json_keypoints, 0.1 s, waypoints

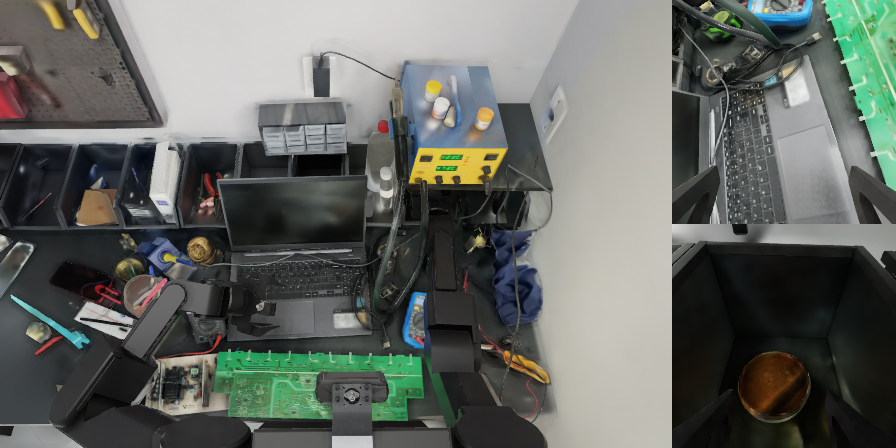R 701 -237 75, 92 -1 -38, -1 -100 1, 57. L 337 146 173, 14 -73 -67, -91 17 -38, 84. Camera -22 20 1180, 49 -1 -87, -2 -100 0
{"right": {"points": [590.3, -236.1, 120.8, 701.5, -198.6, 74.8, 701.0, -276.0, 75.6]}, "left": {"points": [319.9, 233.6, 252.6, 289.7, 154.7, 152.8, 384.0, 137.0, 192.3]}}

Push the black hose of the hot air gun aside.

{"right": {"points": [576.3, -236.3, 126.7, 691.2, -198.6, 91.4, 690.7, -275.1, 91.0]}, "left": {"points": [319.6, 234.8, 252.0, 288.5, 155.6, 152.2, 384.1, 137.3, 192.8]}}
